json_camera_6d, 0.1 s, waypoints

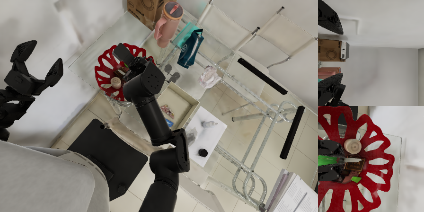R -165 -157 758, -49 -12 86, 55 -81 21, 12. L -346 -185 473, 58 -81 -4, 81 58 0, 92. Camera 855, 17 -19 -97
{"right": {"position": [-0.165, -0.157, 0.758], "rotation": [-0.670, -0.581, -0.462, 0.554, -0.806, 0.209], "gripper": 0.012}, "left": {"position": [-0.346, -0.185, 0.473], "rotation": [-0.025, 0.030, -0.999, 0.815, 0.580, -0.003], "gripper": 0.092}}

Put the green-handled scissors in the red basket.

{"right": {"position": [-0.174, -0.146, 0.800], "rotation": [-0.644, -0.642, -0.415, 0.595, -0.762, 0.256], "gripper": 0.000}, "left": {"position": [-0.346, -0.185, 0.473], "rotation": [-0.024, 0.029, -0.999, 0.813, 0.583, -0.003], "gripper": 0.092}}
